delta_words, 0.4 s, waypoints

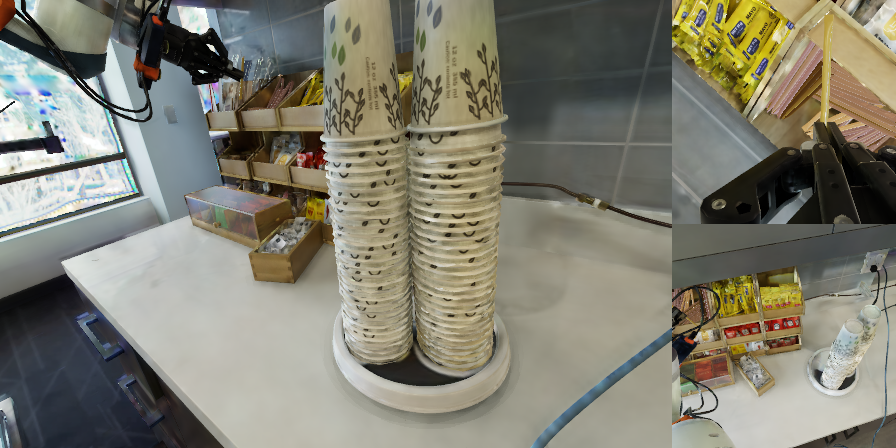R -217 -50 807, 77 50 39, -63 67 40, 5. Camera 341, -4 38 92, 99 11 0

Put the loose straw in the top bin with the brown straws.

R right 47 down 7 away 61 tipaway 4 cw 6 tipleft 1 close 5
